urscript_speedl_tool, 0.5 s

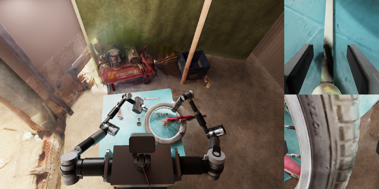R 326 1329 713, -3 98 21, 57 -15 81, 82. L 49 1417 727, 71 69 -12, -16 0 -99, 32. Camera 1438, 0 84 55, 100 0 0

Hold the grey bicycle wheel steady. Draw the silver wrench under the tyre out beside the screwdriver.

speedl(in_tool([0.001, -0.006, 0.015, 0.02, 0.00, -0.01]), a=5) # right
rq_move(117) # right
speedl(in_tool([-0.001, -0.002, 0.014, -0.01, 0.01, 0.01]), a=5) # left
rq_move(255) # left
